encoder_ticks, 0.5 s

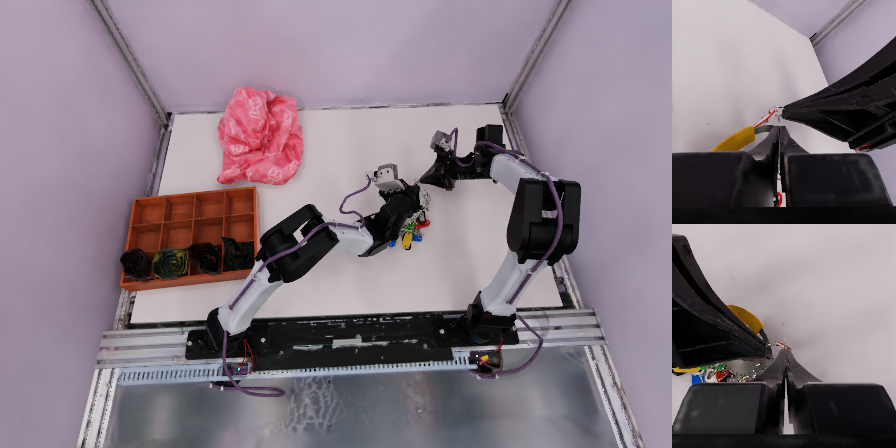R joints -6 105 68 -27 -59 -61, 400 -218 96, 32 83 -45, 94 -35 0, 2. L joints -60 134 81 44 -35 -46, 376 -193 88, 90 -41 -13, -24 -72 65, 2. Camera -177 47 947, 47 -2 -89, -5 -100 0
1975,3246,2825,1740,1373,1358,2,1368,3568,2966,2550,1651,1526,2

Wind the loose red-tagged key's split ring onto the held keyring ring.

1978,3248,2835,1726,1360,1363,0,1368,3567,2966,2550,1648,1528,0
